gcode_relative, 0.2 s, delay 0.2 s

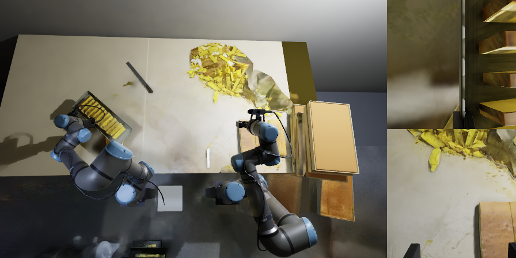R 377 -369 414, 46 2 -89, 0 -100 -2, 80. L 446 589 108, 22 -18 -96, 73 -63 28, 5. Camera -4 1 1566, 28 -6 -96, -2 -100 6

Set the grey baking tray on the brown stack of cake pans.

T1 G91 G1 X4.1 Y5.1 Z-6.8 A0.5 B0.9 C-0.1 S74.3
T2 G91 G1 X4.0 Y-11.2 Z-0.3 A0.0 B0.0 C-1.5 S0.2
